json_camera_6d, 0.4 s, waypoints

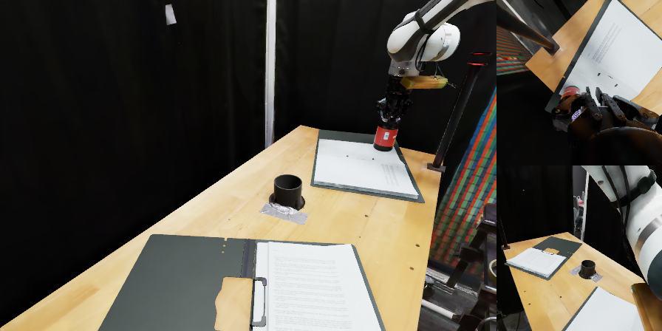R 499 -144 934, -2 88 47, -98 9 -20, 21. Camera 474, -1 -87 -50
{"arm": {"position": [0.499, -0.144, 0.934], "rotation": [0.221, 0.463, -0.858, -0.975, 0.089, -0.204], "gripper": 0.021}}

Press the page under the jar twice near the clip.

{"arm": {"position": [0.503, -0.072, 0.923], "rotation": [0.201, 0.483, -0.852, -0.980, 0.104, -0.172], "gripper": 0.000}}
